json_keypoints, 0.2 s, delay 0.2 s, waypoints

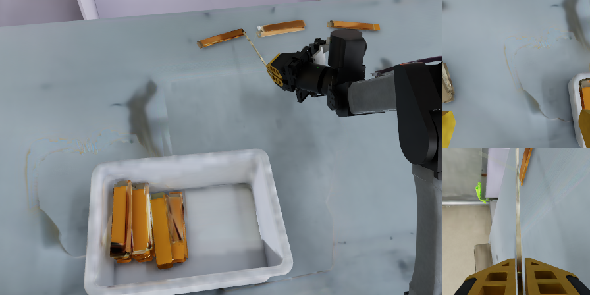R 560 -131 88, 63 71 -31, -13 -29 -95, 3. L 270 349 305, 47 -1 -88, -1 -100 0, 93. Camera -115 -2 703, 60 -2 -80, -2 -100 1
{"right": {"points": [484.5, -216.7, 124.6, 561.6, -127.7, 98.5, 558.6, -134.3, 77.0]}, "left": {"points": [214.6, 350.7, 410.7, 269.7, 293.0, 304.8, 271.3, 406.0, 304.3]}}

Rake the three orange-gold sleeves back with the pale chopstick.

{"right": {"points": [558.7, -174.3, 113.0, 629.7, -77.4, 103.9, 626.0, -78.6, 84.3]}, "left": {"points": [214.5, 350.7, 410.7, 269.6, 292.9, 304.8, 271.2, 405.9, 304.3]}}
